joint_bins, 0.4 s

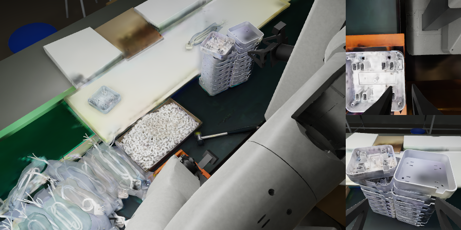R joints 45 -3 -3 133 -4 -19 1, 361 -241 240, 94 1 -35, 1 -100 0, 89. L joints 12 75 -73 -121 3 28 27, 209 243 52, -1 -32 -95, -100 3 0, 26. Camera -11 562 980, 41 -40 -82, -70 -71 0

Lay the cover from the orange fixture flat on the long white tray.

128 128 128 128 128 128 128 252 125 124 128 134 128 127 123 73
